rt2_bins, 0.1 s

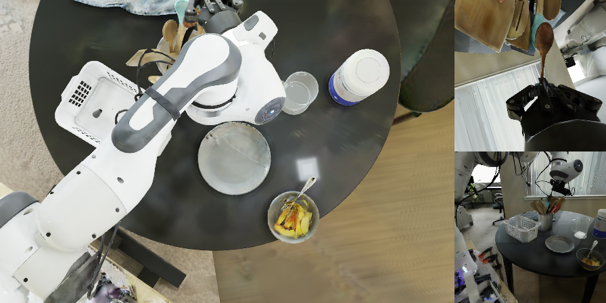R 808 35 363, 44 79 -42, -74 59 33, 8. Camera 506 -248 1385, 5 4 -100, 57 -82 0

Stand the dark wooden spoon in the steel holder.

0 123 128 119 128 128 128 254
